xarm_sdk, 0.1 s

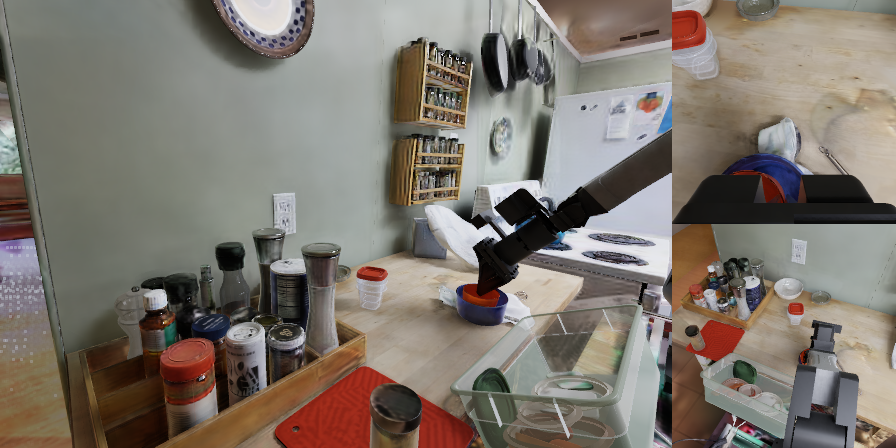R 329 71 52, 70 11 -71, 16 -99 0, 4. Camera 60 764 336, 74 -65 -19, -66 -75 1
arm.set_servo_cartesian([329.1, 71.3, 52.3, 179.8, -45.1, 9.2])
arm.set_gripper_position(51)

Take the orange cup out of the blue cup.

arm.set_servo_cartesian([330.7, 69.4, 86.0, 180.7, -51.1, 8.5])
arm.set_gripper_position(0)
